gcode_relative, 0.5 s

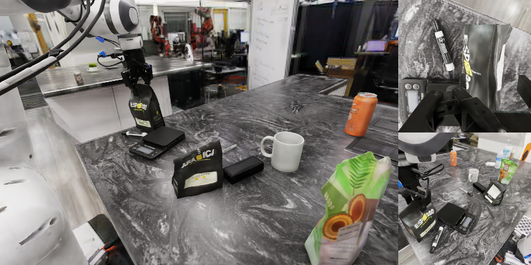R 484 348 173, 4 0 -100, 98 18 4, 61. Camera 34 -383 390, 65 61 -45, 66 -75 -5

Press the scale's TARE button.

G91 G1 X-28.8 Y-49.4 Z68.7 A0.0 B0.9 C-1.3 S42.9
